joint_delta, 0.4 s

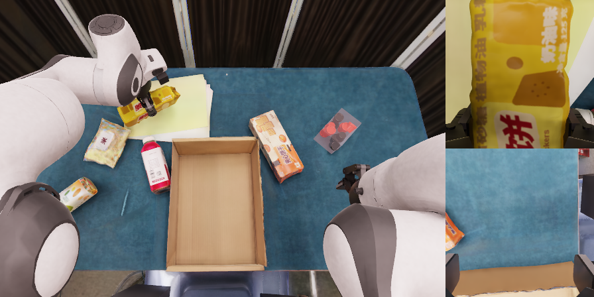R joints 0 -40 0 -153 0 112 45, 330 -253 311, -2 -1 -100, -100 0 2, 85. L joints 1 28 -1 -107 1 135 11, 637 248 118, -1 0 -100, -83 -55 1, 54. Camera 248 -4 876, 33 1 -94, 7 -100 1

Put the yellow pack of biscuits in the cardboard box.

L486446491456503491507499
